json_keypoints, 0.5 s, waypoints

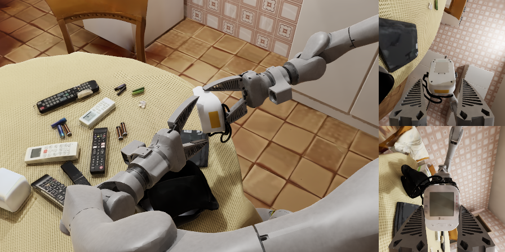R 498 -50 165, 35 94 -5, 34 -8 94, 110. L 487 15 176, 12 -98 -15, 35 -10 93, 119. Camera 90 507 865, 44 -50 -75, -75 -66 0
{"right": {"points": [455.9, -162.4, 170.4, 475.6, -44.9, 103.9, 520.3, -55.4, 225.5]}, "left": {"points": [472.3, 133.1, 194.3, 511.0, 8.2, 240.5, 462.4, 22.5, 111.2]}}

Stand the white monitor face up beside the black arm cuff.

{"right": {"points": [458.5, -168.6, 174.4, 487.7, -55.2, 122.8, 524.4, -62.9, 203.7]}, "left": {"points": [466.2, 183.8, 221.2, 505.0, 58.7, 267.5, 456.4, 73.6, 137.2]}}
